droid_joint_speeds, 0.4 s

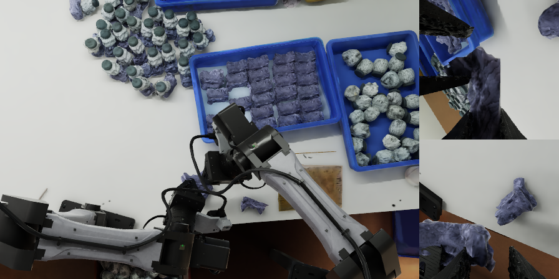R joints 51 110 92 -64 -30 30, 178 48 136, -32 40 -86, 30 -82 -49, 32. L joints -85 85 57 -65 -49 11, 149 93 143, 75 10 -66, -66 18 -73, 18. Camera 97 30 952, 20 5 -98, 26 -97 0

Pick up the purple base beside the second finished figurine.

[0.00, 0.00, -0.02, 0.02, -0.01, 0.01, 0.66, 0.00, 0.00, 0.00, 0.00, 0.00, 0.00, 0.96]
